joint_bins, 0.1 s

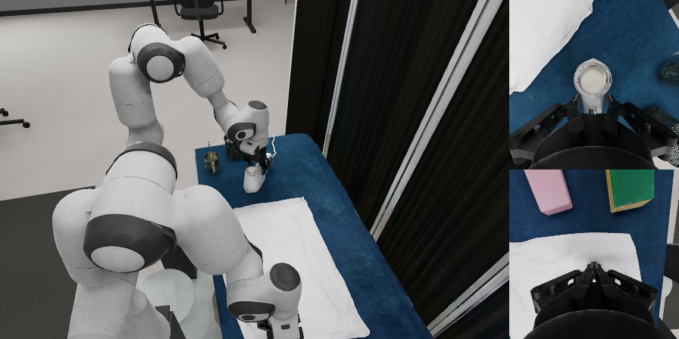R joints -3 11 -1 -156 -4 167 43, 393 -277 23, 0 -2 -100, -100 -2 0, 1. L joints -4 4 19 -153 -4 157 101, 404 364 71, 0 0 -100, -80 61 0, 51. Camera 291 -581 999, 8 71 -70, 99 -10 0

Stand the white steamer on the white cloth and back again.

128 129 128 128 128 129 128 0 128 124 129 128 131 124 126 33
